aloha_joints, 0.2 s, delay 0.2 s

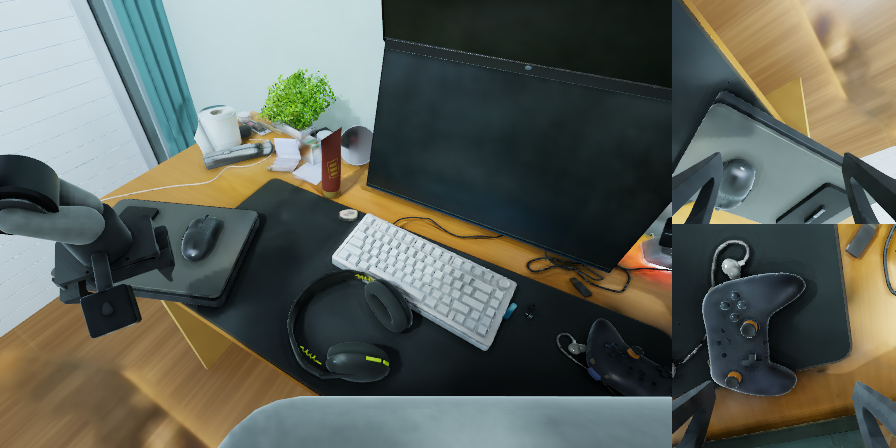R joints -14 142 -35 -135 57 11 -34, 300 -432 135, 10 9 -99, 72 -70 1, 87. L joints -94 88 -100 -110 -36 -40 -47, 331 328 155, 12 4 -99, -45 89 -1, 75. Torso joints 560. Base. Camera 64 59 533, 72 0 -70, 0 -100 0
[-1.637, 1.528, -1.745, -1.928, -0.625, -0.690, -0.815, 0.84, -0.245, 2.475, -0.619, -2.358, 0.989, 0.198, -0.590, 0.97, 0.560, 0.000, 0.000, 0.000]

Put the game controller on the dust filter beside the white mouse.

[-1.637, 1.528, -1.745, -1.928, -0.625, -0.690, -0.815, 0.84, -0.142, 2.452, -0.616, -2.438, 1.016, 0.238, -0.477, 0.98, 0.560, 0.000, 0.000, 0.001]
